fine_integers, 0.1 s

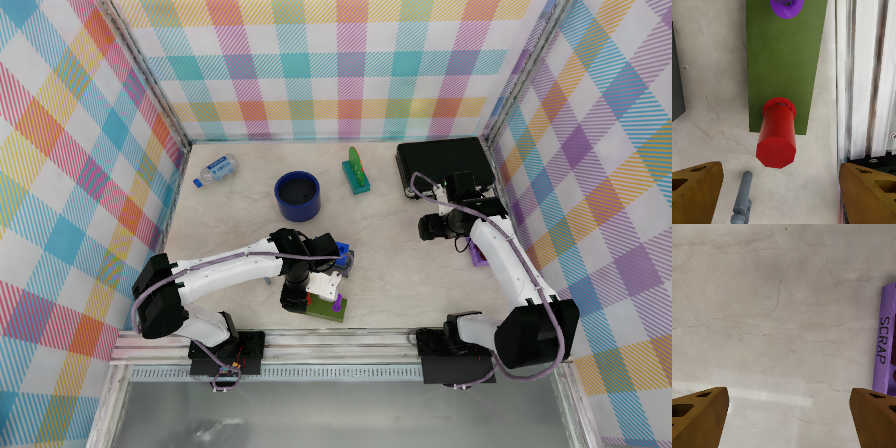R 268 -271 169, 37 4 -93, 13 -99 1, 69. L 113 101 123, -1 1 -100, -99 17 1, 67. Camera -172 1 967, 50 1 -87, -1 -100 -1
26836,-27065,16861,-30648,-1978,-5851,6883,11254,10076,12272,-20263,24000,288,6713

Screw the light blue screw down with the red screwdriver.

26821,-27066,16848,-30649,-1978,-5847,6964,11469,9563,10698,-20354,24107,293,6784
